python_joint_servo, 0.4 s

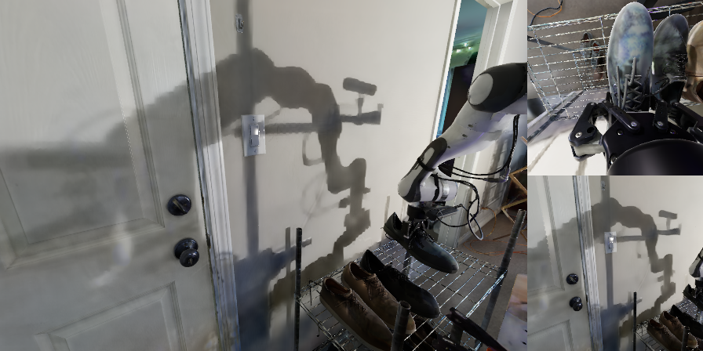R joints -50 50 4 -106 -8 155 -26, 427 -437 -65, -1 -1 -100, 24 97 -1, 77. Camera 141 554 476, 80 -55 -27, -57 -82 -4
arm.servo_j([-0.869, 0.872, 0.074, -1.846, -0.133, 2.703, -0.451])
arm.gripper.move(0.077)

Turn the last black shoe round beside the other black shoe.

arm.servo_j([-0.862, 0.888, 0.090, -1.955, -0.184, 2.823, -0.525])
arm.gripper.move(0.038)
